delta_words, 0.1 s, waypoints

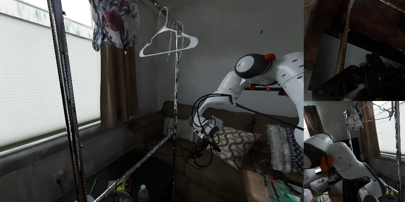R 312 564 744, -37 92 10, -19 3 -98, 6. Camera 807, 0 17 98, 100 1 0

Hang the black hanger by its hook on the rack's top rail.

R right 3 up 8 near 10 tipnear 2 tipright 1 close 6
